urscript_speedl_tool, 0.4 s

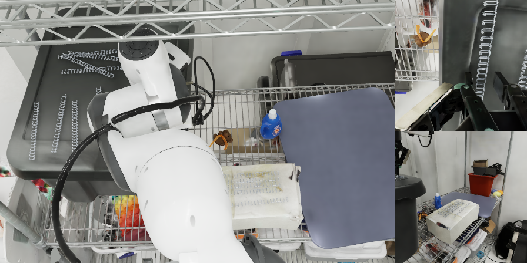R -132 841 607, -1 96 29, -100 1 -5, 32. Camera 1150, -5 84 54, 100 6 0

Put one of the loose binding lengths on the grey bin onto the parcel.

speedl(in_tool([0.003, 0.000, 0.003, 0.00, 0.00, 0.00]), a=5)
rq_move(254)
